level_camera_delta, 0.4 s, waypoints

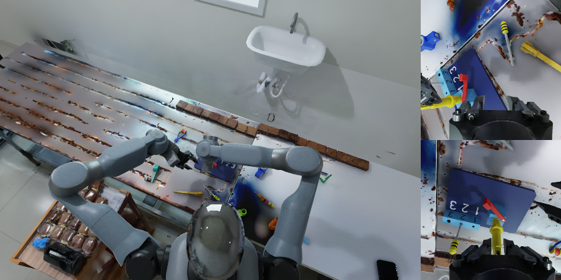R 32 1089 668, 9 86 51, -99 0 17, 20. L -60 1127 611, 49 86 11, -74 48 -46, 41. Camera 1229, 1 83 56, 100 -2 0

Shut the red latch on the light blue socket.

R504500488500486500498 L534509461476500474507
